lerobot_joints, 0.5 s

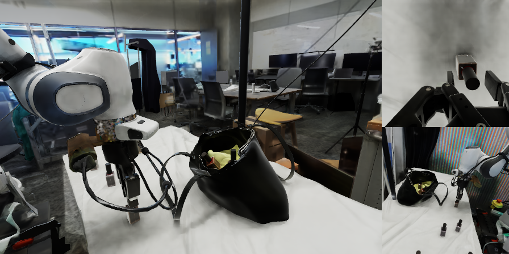R joints -118 17 108 -154 -29 146 15, 402 -41 72, 1 -1 -100, 1 100 -1, 45. Camera 322 -469 389, 50 80 -32, 84 -55 -5
{"j1.pos": -118.5, "j2.pos": 16.8, "j3.pos": 108.3, "j4.pos": -154.3, "j5.pos": -29.1, "j6.pos": 146.5, "j7.pos": 14.9, "grip.pos": 52}

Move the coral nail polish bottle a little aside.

{"j1.pos": -116.4, "j2.pos": 15.4, "j3.pos": 106.3, "j4.pos": -154.4, "j5.pos": -26.6, "j6.pos": 147.7, "j7.pos": 12.2, "grip.pos": 31}
